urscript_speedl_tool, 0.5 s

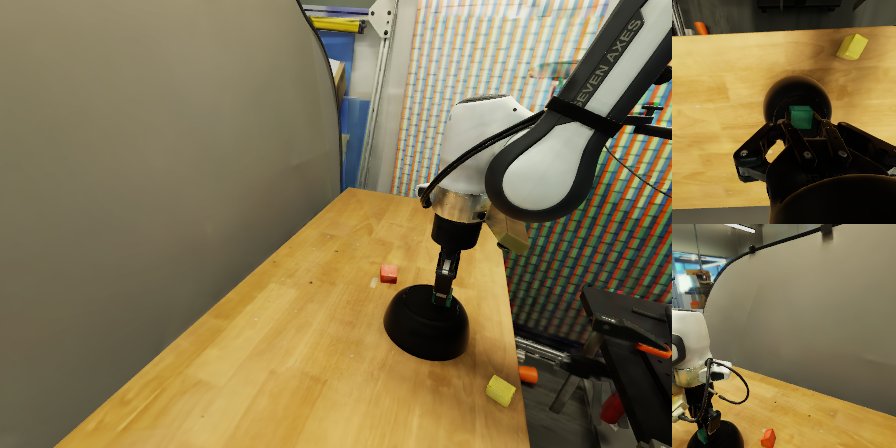R 213 372 458, 3 100 0, -43 1 -90, 34. Camera 463, 1 45 89, 100 -3 0

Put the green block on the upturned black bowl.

speedl(in_tool([-0.001, 0.001, 0.000, 0.00, -0.01, 0.00]), a=5)
rq_move(254)
